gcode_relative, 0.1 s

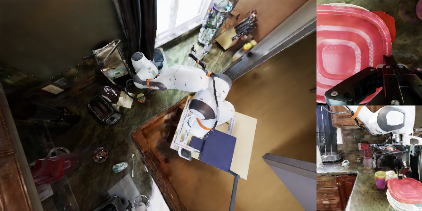R 551 -155 136, -2 1 -100, 51 86 -1, 3. Camera 286 182 988, 8 -21 -97, -92 -38 0

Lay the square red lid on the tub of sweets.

G91 G1 X0.1 Y0.1 Z-3.1 A0.0 B0.0 C0.0 S0.0
